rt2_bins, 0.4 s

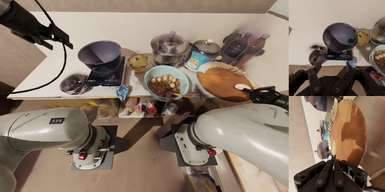R 226 -649 200, 83 40 -38, -34 -17 -92, 3. L 347 362 396, 48 -1 -88, 2 -100 3, 88. Camera -49 -2 606, 52 -3 -86, -3 -100 1

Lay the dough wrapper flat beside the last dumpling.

0 173 73 126 128 128 128 248 128 128 128 128 128 128 0
